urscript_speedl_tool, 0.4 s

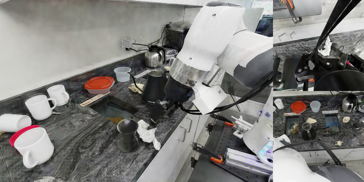R 72 314 339, -31 95 7, -71 -18 -69, 87. Camera 401, -2 50 87, 100 4 0

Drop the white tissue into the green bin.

speedl(in_tool([0.006, 0.000, 0.005, 0.02, 0.00, 0.00]), a=5)
rq_move(1)
